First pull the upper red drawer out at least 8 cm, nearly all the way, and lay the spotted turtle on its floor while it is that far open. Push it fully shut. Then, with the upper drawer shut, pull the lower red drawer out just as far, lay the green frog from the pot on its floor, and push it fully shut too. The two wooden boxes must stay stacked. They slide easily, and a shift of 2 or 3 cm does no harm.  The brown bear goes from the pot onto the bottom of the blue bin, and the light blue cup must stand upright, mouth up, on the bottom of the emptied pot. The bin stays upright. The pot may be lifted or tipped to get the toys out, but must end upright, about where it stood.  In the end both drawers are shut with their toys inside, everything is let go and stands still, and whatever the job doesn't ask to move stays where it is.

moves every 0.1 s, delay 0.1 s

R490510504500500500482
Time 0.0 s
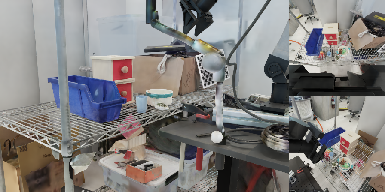C511 R544494509445567550568501574074

R479520509500501500482
R481526508499501498494
R478538507496501495507
R475541508497501496500
R472544510497501496500
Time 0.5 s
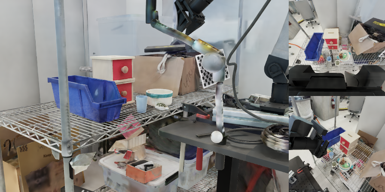C511 R534494515441559554568500574056

R471543510497501496500
R469539512498502497500
R468534512499502499500
R468532513500501499500
R467531513500501499500
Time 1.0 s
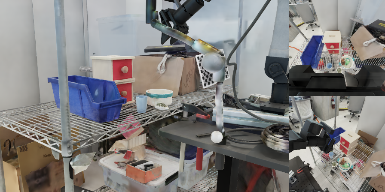C511 R520503522439556556568500573056

R467531514500501499500
R465531514500501500500
R465531514500501500500
R465532513500501500500
R465533513500501499500
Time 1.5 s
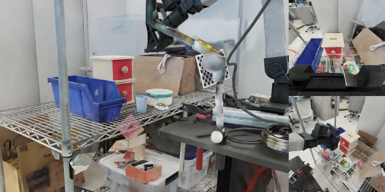C511 R505511529438552559568500573056

R465534513500501499500
R465534513501501499500
R466535514
R467536515500500498500
R468536516500500499500
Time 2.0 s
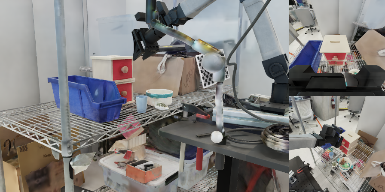C511 R491520537437549561569499573056

R480530509
R486530508499500497500
R488529510498500496500
R487529513498500496500
R491531511498499496500
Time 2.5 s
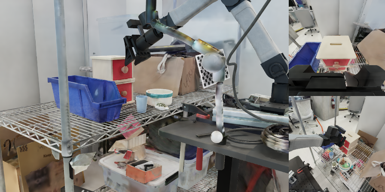C511 R483525542436547561569499572056

R495532508497499495500
R497529505497499495500
R497524505498499496500
R497521506498499496500
R496521506498499496500
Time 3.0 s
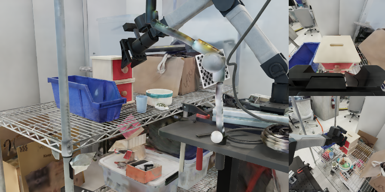C511 R480527544436547561569499573056

R496522506498499497500
R496524506498499497500
R498525505498499496500
R500525503498499496500
R502524502497499496500
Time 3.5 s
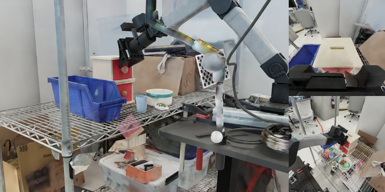C511 R477527546436546561569499573056

R503523502497500496500
R503523502497499496500
R503524501497500496500
R504522501497500496500
R503515501498500497500
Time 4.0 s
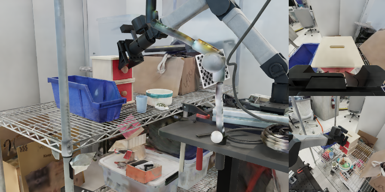C511 R478531546437549560569499573056

R502505501
hold
R499497500
R499497499
R499497500
R499497500
R499497499
R499497499
R499497500
R499498500
R499497500
R499498500
R499498499
R500498499
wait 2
R499496499
R499493499501499501500
R499492500
R499493500
R499493499
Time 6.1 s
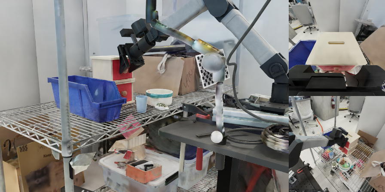C511 R478533547438550560568498573056

R499493499
R499493499
R499493499
R499493499
R499493499
R500493500
R500493500
R500494500
R500494500
R500495500
R500497500
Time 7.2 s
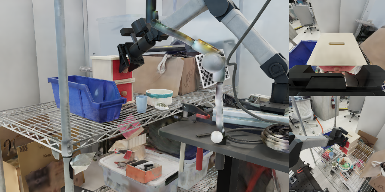C511 R478532546437549560568498573056

hold
R501502500
R501502500
R500503499
R500502499
R501502500
R501502500
R501502500
R500502500
R501502500
R500502500
R500502500500500499470
R500502499500500499470
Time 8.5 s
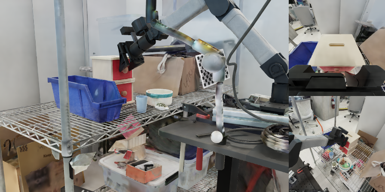C511 R478531547436549560568498573042

R500502500500500500483
R501502500
R501502500
R501502500
R501502500499501500506
R501502500
R508501490
R516499481
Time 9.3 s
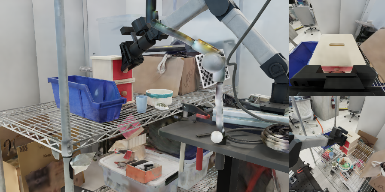C511 R478531546436548560568498574030

R523500475
R525500474
R523500475
R521500477
R516500482
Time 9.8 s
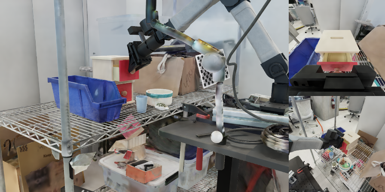C511 R488531538436549559567498574030

R513500485
R512500488
R511500489
R510500491
R509500492
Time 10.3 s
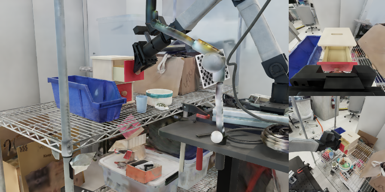C511 R493531534436549559567498574030

R509499492
R509499493
R509498493
R506498495
R504498497
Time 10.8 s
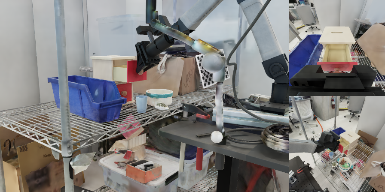C511 R495531531436549559567498574030

R502498498
R502498498
R502498498
R502498499
R501498500
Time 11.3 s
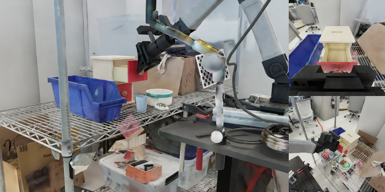C511 R496531531436549559567498574030

hold
hold
hold
hold
hold
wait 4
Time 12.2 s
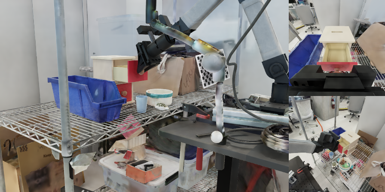C511 R496531531437549560568499573030

R500499501500500500540
R500499501500500500540
R499501500501499499533
R499505499500498498511
R500507499500497497500
